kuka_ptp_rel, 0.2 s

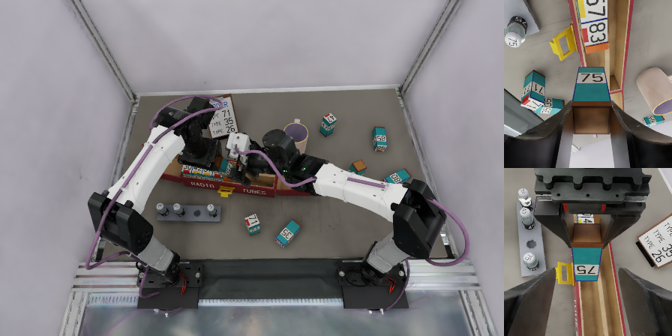R joints 53 90 67 3 -17 -20, 268 99 231, 31 89 -33, 95 -25 21, 69. L joints -24 91 92 -80 -4 -99, 287 153 209, 20 -2 -98, 95 -26 19, 35. Camera -157 10 965, 49 4 -87, 0 -100 -5

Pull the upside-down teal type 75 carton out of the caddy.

R: PTP_REL {A1 0.07, A2 -0.30, A3 -0.31, A4 0.10, A5 -0.17, A6 -0.20}
R: GRIP(69.8)
L: GRIP(23.6)
